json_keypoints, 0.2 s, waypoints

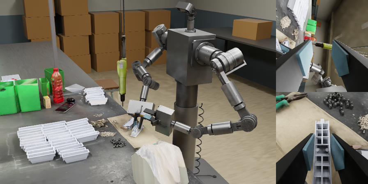R 380 108 47, 40 46 -79, 75 -66 -1, 26. L 375 247 185, 65 -74 17, 9 29 95, 34. Camera 942 1678 871, -32 -88 -34, -94 34 0
{"right": {"points": [332.2, 52.9, 142.3, 362.9, 123.2, 47.2, 397.1, 92.9, 46.8]}, "left": {"points": [296.4, 335.5, 164.9, 377.3, 254.8, 210.5, 372.5, 239.0, 159.2]}}

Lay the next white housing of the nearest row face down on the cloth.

{"right": {"points": [332.1, 52.4, 140.0, 365.5, 120.7, 45.0, 394.6, 94.8, 44.6]}, "left": {"points": [296.5, 335.5, 164.9, 377.3, 254.8, 210.2, 372.6, 239.1, 159.5]}}
